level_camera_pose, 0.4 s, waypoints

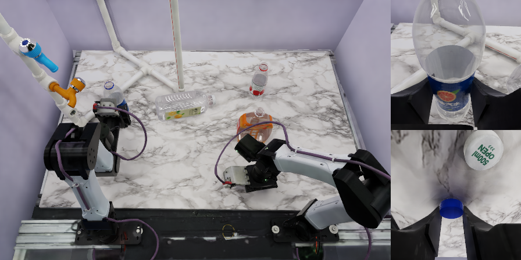R 237 942 327, -1 100 1, -16 -1 99, 29. L -272 848 578, 0 -4 100, 100 -3 0, 49. Camera 957, 0 87 49, 100 0 0
R559735332499600501484499599029 L432712395500496600600497500049

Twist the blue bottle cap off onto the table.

R559735331500600500485500599000 L432713394500498600600497500007
